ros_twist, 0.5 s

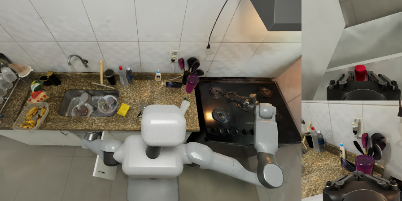R 448 -471 347, 69 59 -42, 65 -76 0, 0. L 352 524 -384, 38 -11 -92, 26 96 -1, 27. Camera -162 -4 1275, 50 2 -87, 2 -100 -1

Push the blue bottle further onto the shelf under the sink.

right_twist: {linear: {x: 0.000, y: 0.000, z: 0.000}, angular: {x: 0.00, y: 0.00, z: 0.00}}
right_gripper: {position: 0.000}
left_twist: {linear: {x: 0.004, y: -0.001, z: 0.001}, angular: {x: 0.00, y: 0.00, z: 0.00}}
left_gripper: {position: 0.074}
